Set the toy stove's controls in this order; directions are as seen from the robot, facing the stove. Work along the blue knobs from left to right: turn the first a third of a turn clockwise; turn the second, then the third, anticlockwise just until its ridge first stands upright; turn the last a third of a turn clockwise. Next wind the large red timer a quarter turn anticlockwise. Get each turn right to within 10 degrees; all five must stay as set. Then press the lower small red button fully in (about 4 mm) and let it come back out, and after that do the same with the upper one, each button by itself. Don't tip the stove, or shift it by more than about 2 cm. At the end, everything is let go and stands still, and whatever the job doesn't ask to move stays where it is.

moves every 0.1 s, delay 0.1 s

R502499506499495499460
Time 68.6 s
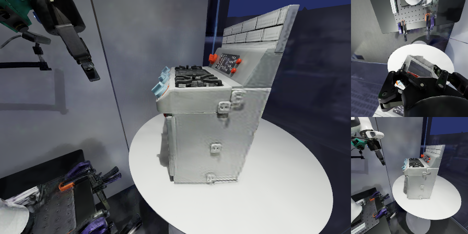C530 R448525334526596492453519586088e344451253

R503497512497489498460
R509494531493473495460
R515490548488460493460
R519490561484450491467
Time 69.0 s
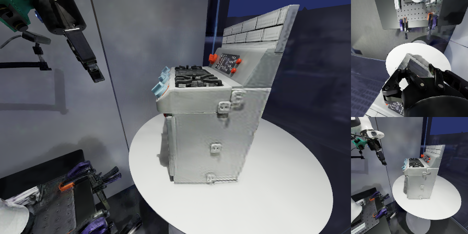C530 R449524336528596493446522581063e345450253

R521490569480446491477
R523492573477444491488
R525493574475444490500
R526494575472444490500
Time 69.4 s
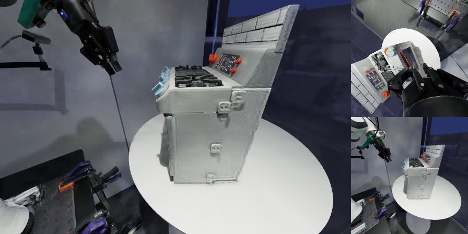C530 R455519354543590494416542533030e358441259

R527495575471445490500
R528496576469446490500
R529496576468447490500
R529497576466449489500
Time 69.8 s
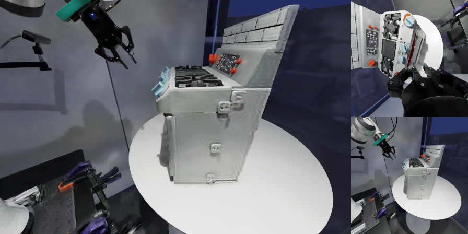C530 R462517373556583495420552472030e372434272

R530497576464450489500
R528498572465455490500
R527499566467460490500
R522499550474471492500
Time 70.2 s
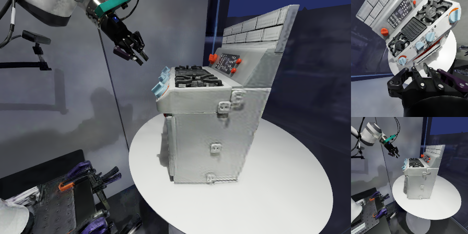C530 R470516392567575498452541422030e385431287

R517498537480479494500
R511497522487488497500
R506495512492493498500
R503495506496497498500
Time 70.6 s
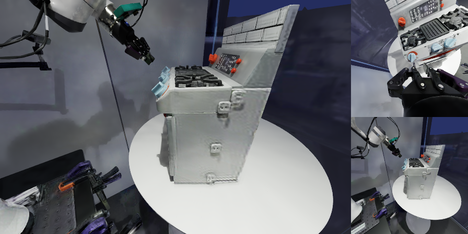C530 R475517402570571499471527408030e393432296

R501495503497498498500
R500495501
R500496501
R500496501
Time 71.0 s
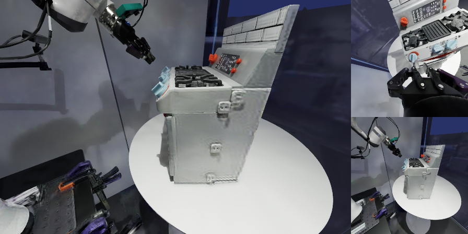C530 R475517404571571499474525407030e394433297

R501498501
hold
hold
hold
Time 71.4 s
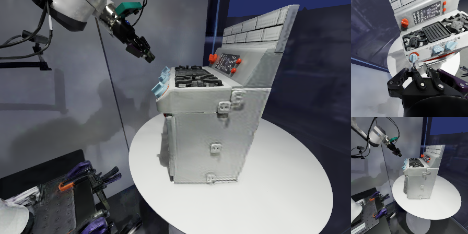C530 R476516404571570499474524406030e394433297

hold
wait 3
R513511503502502500500
R526522507503503500500
R534529510505504500500
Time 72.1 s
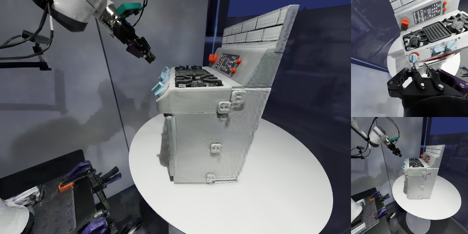C530 R476517404572570498475524406030e396433298

R537532513506504501500
R531529512506503502500
R525523510506502502500
R517515508505501501500
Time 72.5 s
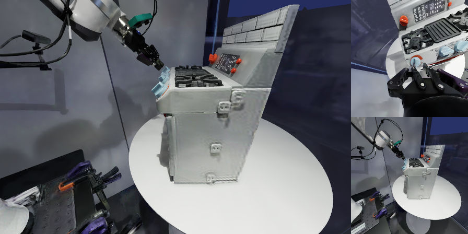C530 R486525405572570496471525407030e402435303

R511510507505500500500
R506505505505500500500
R503503504505500501500
R502502503508504501470
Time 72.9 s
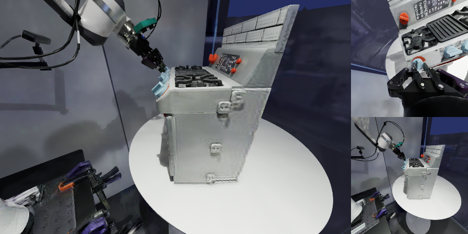C530 R489528406572570497471525408030e405436305

R502501503512508501470
R502502502521517501474
R502502502528524501484
R501503500537533501490
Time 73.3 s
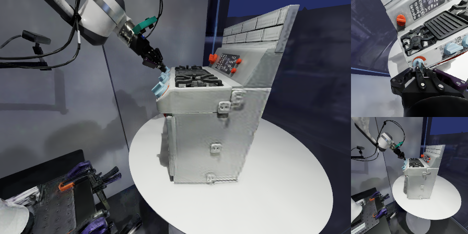C530 R489527407572570497462535414010e405436305

R501503500543539500490
R501503500550545500490
R501503499554549500490
R500503499557552500490
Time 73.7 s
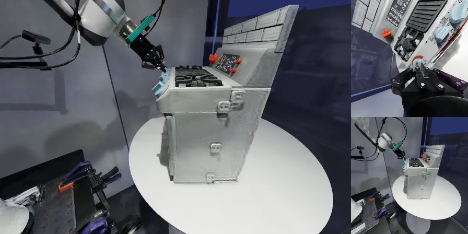C530 R489528407572570496436563455010e405436305

R500502499556551500490
R500502499543538500490
R500502499541536499490
R501502499543538499490
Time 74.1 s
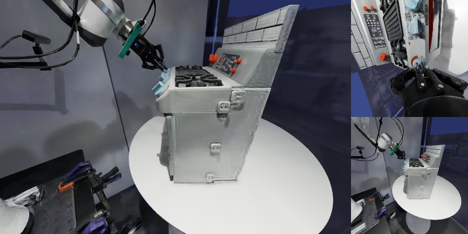C530 R489528407571570496432570521010e405436305

R501502499543538499490
R501502499541536499490
R501502499532528499490
R501501499525521499490
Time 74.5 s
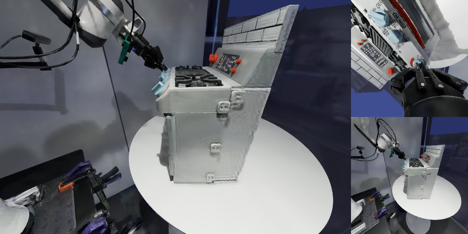C530 R489528407571571496450553569010e405436305

R501501498516512499520
R500500498510506499520
R491491498506502499520
R481484498504501500510
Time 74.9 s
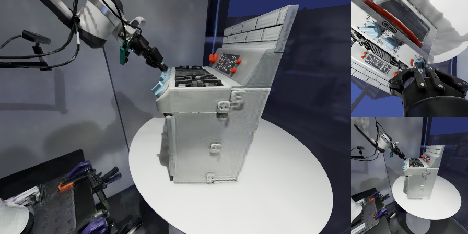C530 R489528407571570497461543582026e404436305

R475478490498495500500
R472475480492490501500
R477480453477477501500
R483487450477479501500
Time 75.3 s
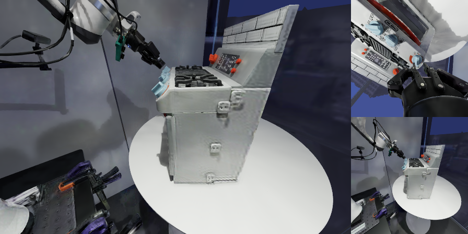C530 R485523409572570499458544580031e402435303

R487493434470471501500
R490498444476476502500
R495504439471470502500
R499507434467465502500
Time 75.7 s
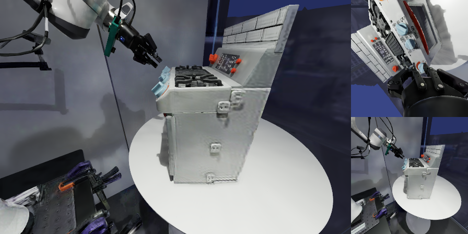C530 R482519395573569497441565547031e393432292

R502510443470468503500
R503510453477474502500
R499507471487484502500
R496505483494490501500
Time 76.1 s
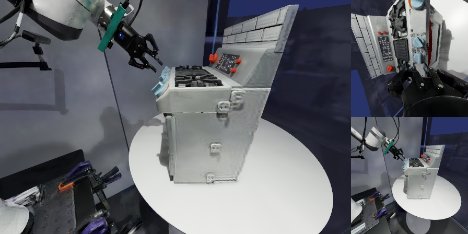C530 R484522381572569496431572508031e387431285

R496502491499494501500
R497501494501496501500
R498500494502497501500
R498500494
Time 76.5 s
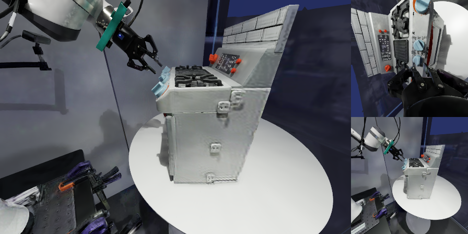C530 R484523379572570497430572502031e386431283

R498500494
R499499495
R499499497
hold
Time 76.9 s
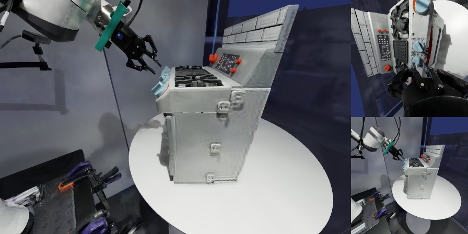C530 R483522377571570499430571502031e385431281

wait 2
R500501502
R500501502
R501501502
R501501502
R500501502
R501501502
R501501502
R506506502501502500500
R511511503502504500500
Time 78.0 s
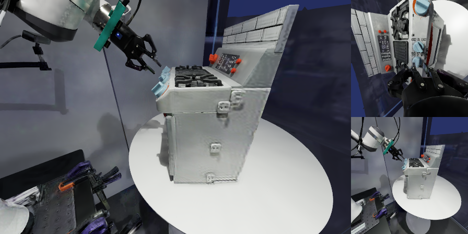C530 R483522377571570499430571502031e384431281

R515514503503505500500
R518515505505505500500
R516513506504504499500
R513509505503503499500
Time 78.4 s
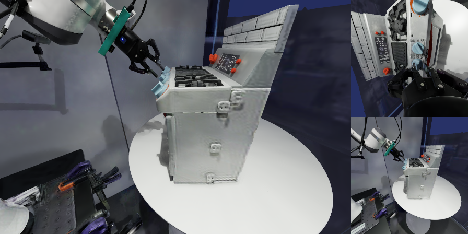C530 R486526377570571498429570505031e387431283

R508505505502502499500
R505501505502501498500
R504499504497496498470
R503498503492491498470
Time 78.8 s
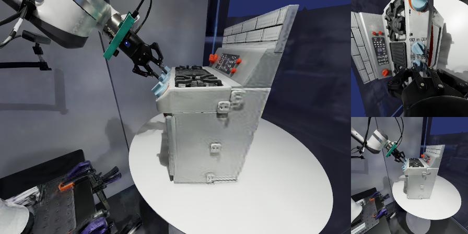C530 R488528377570571497429570506029e389431286

R502498503480479499474
R502498503470468499484
R500500503458458499490
R500500503454453500490
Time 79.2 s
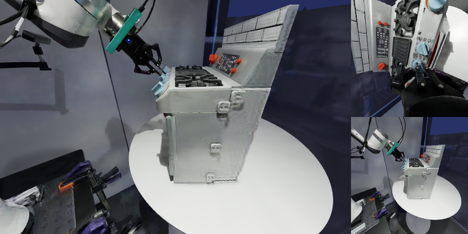C530 R489528377571570498431569477010e389431286

R500500503464463500490
R500501503461461500490
R499501502456457500490
R499501502453454500490
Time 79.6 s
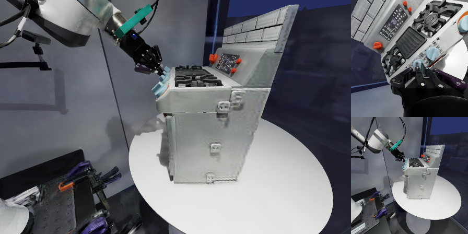C530 R489527377571570499452548426010e390431286

R499502502453455500490
R499502501461464500490
R498502501470473500490
R498501500481484500520
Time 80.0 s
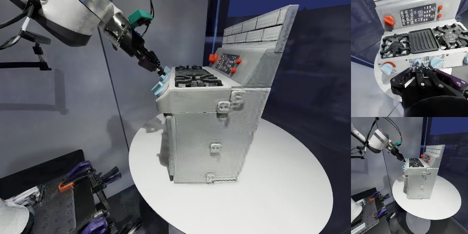C530 R489527378571570500491509401011e391431286

R497501500489492500520
R488492500494497500519
R480483499497500500509
R476478494502505500500
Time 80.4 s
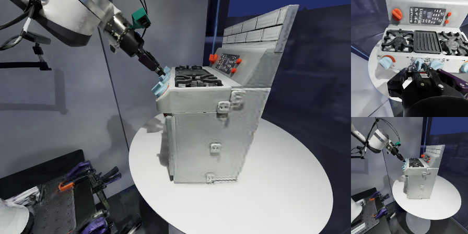C530 R489527378571570500502498400031e391431286

R475474488507509500500
R479479477518521500500
R483486468529531500500
R487494463537540499500
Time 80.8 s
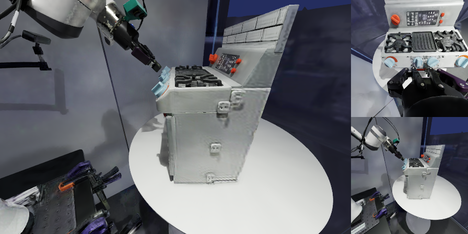C530 R484521377571571500493508401031e387431282

R492499460541544499500
R495502463541542499500
R497504468539539499500
R497504477531530499500
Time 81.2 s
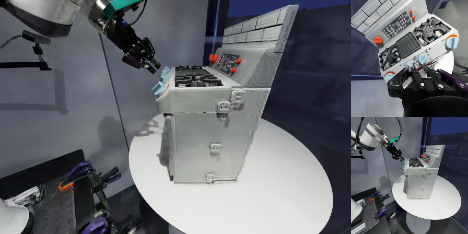C530 R484521368571571498456542421031e381432276

R497503484523522499500
R496502491515514499500
R496500495509508499500
R495499497505504498500
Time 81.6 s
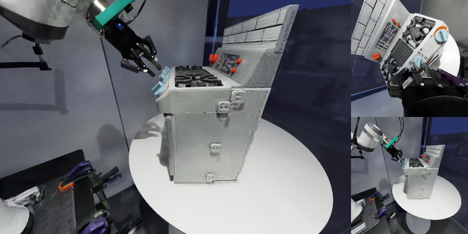C530 R484523364570571498441557442031e378432274

R495499497503503498500
R495499497503502498500
R496498497502502498500
R497498497
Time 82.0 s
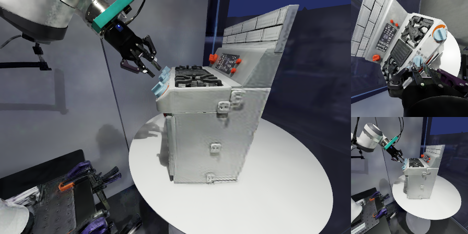C530 R484523364570571498440558445031e378432274

R498498497
R499499498
hold
hold
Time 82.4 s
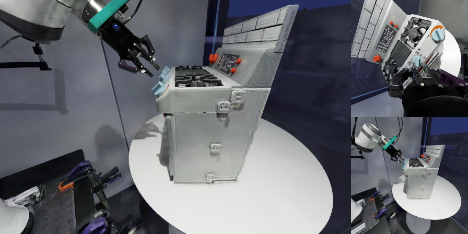C530 R483522363571570498440559446031e376433273

hold
hold
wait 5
R507506502
R512511501
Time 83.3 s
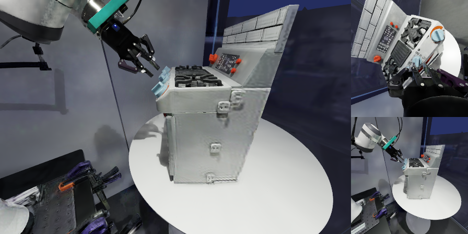C530 R483522363572570498441560446031e376433273

R516515501
R517518502
R515515503
R512511504
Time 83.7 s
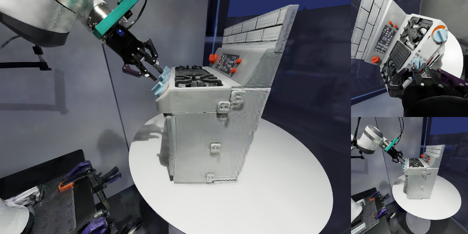C530 R486526362572569498441560446031e378432276

R509505505
R506502505
R505500504494493500470
R504499504487487500470
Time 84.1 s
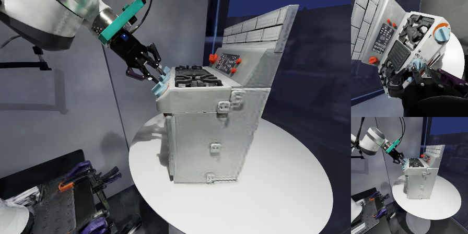C530 R488528362572570498441559445029e380432278

R503499503473473501474
R503500503462463501484
R501502501454456502490
R501502501450453502490
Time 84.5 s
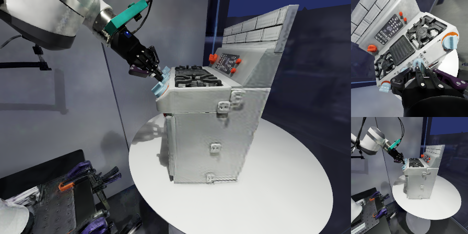C530 R488527363572569499459543419011e381432278

R501502501456459501490
R501502500464467501490
R500501500476479501520
R500501500485488501520
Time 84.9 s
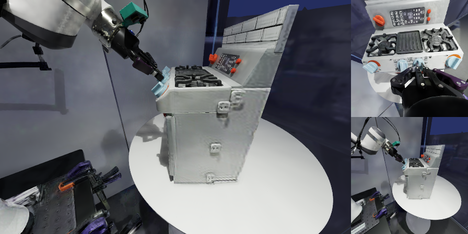C530 R488527363572569501495506400011e382431277

R491492500491495501519
R483483499494498501509
R477476491499502501500
R474473482502505501500
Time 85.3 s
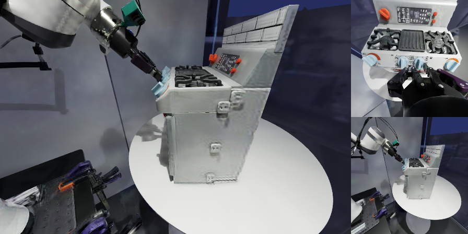C530 R487526364572569500502498400031e381432276

R478478454510512501500
R481486428516518502500
R488496416520521502500
R493503414522522502500
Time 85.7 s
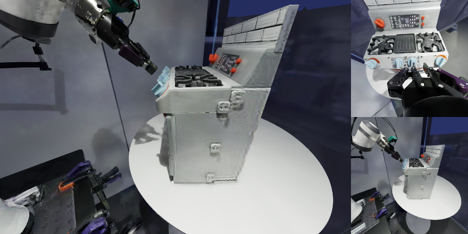C530 R483520354572569498491507401031e373434267

R496508435519517502500
R497511455516512502500
R497509477510507501500
R497506489506503501500
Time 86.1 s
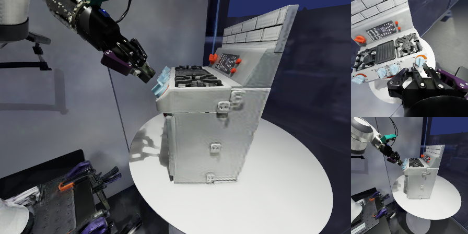C530 R483521335572570497474523406031e362440256

R498503496503501501500
R499502498
R499501499
R499501499
hold
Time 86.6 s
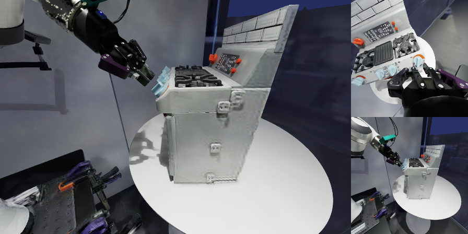C530 R483522333572570498472526407031e360441256

hold
hold
R498500501
R498500501
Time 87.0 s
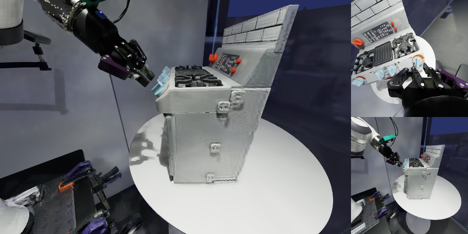C530 R483522333571570498472527408031e360441255

R499500501
hold
hold
hold
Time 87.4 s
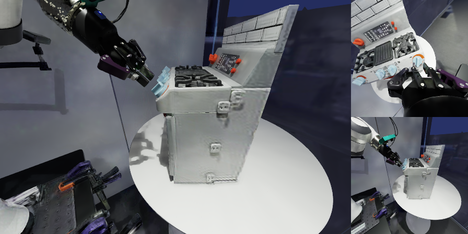C530 R483522333571570499472527408031e360442255

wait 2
R506505500
R511511500
R515515500
R518519500
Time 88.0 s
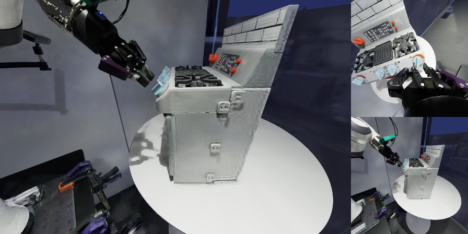C530 R483523333572570499473526407031e361441255

R517517500
R516513501
R513507502
R511503502
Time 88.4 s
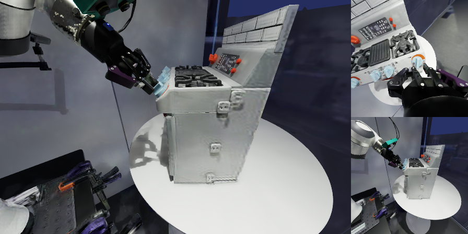C530 R486528332571570499474526407031e363439259

R509500502505505499470
R508499502509509499470
R508499501517518499474e503497508
R507500501525525500484e501497510
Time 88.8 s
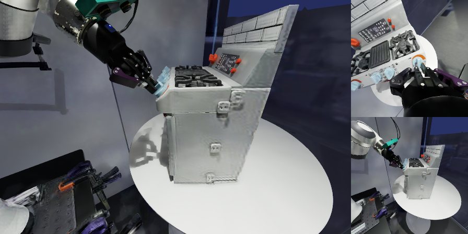C530 R486528333571570500469531410013e364438260

R507501499533535500491
R506502498540541500491
R506502498546547500491
R506502497550551500491
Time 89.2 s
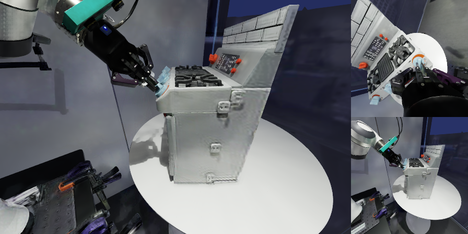C530 R487527334571570500448553433010e363438261

R505503497553554501491
R505503497554555501491
R504503496553554501491
R504504496551552501491e488501526
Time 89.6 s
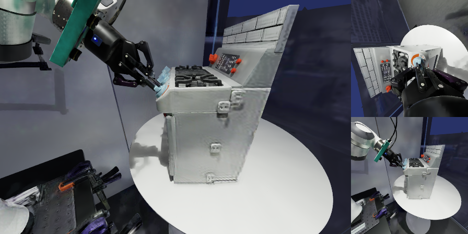C530 R487527334572570500431572508010e359439267

R503504496545546501491e490501523
R503505497541541501491
R503505497531532502491
R502505497523524501491
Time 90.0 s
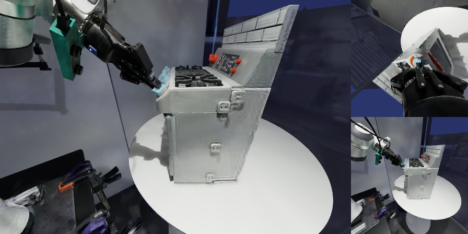C530 R487527334572569500448554566010e355439271

R501505497514515501521
R501504497508509501521
R492496498504505501520
R483486499502503501510
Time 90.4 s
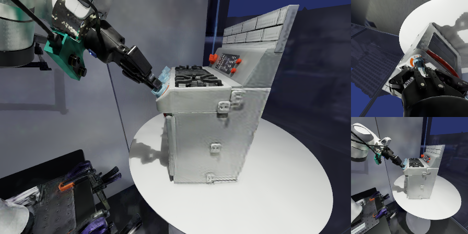C530 R487527333572570500458543580025e354440272

R479476504e481518461
R477469506498500499500
R491464525496498497500
R506462542494497495500
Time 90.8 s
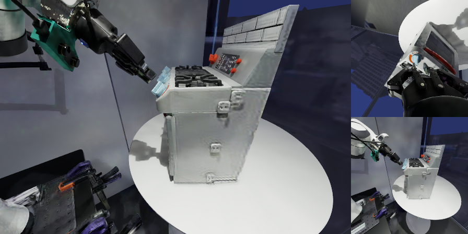C530 R483521336572569500459542581031e351442266

R525468558492496495500
R538477569491496495500
R550488575490496496500
R558496577490497496500
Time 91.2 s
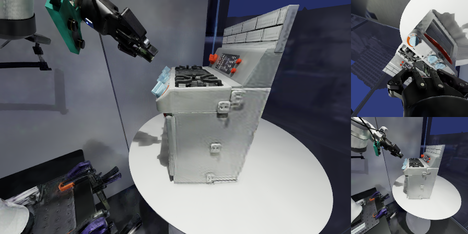C530 R486509350578563502458550576031e355440270

R563501579491497496500
R564503580492497496500
R565504580493497496500
R566505580494497496500
